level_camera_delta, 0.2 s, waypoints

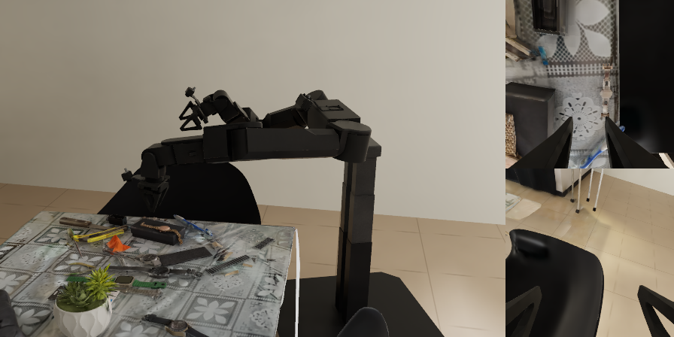R -264 620 2201, -86 51 -5, -14 -14 98, 99. L -309 762 1740, -5 100 0, 26 2 97, 34. Base. Camera 819, 0 34 94, 100 0 0

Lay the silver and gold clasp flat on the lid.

R500500500 L502513512500500498501 B500500500
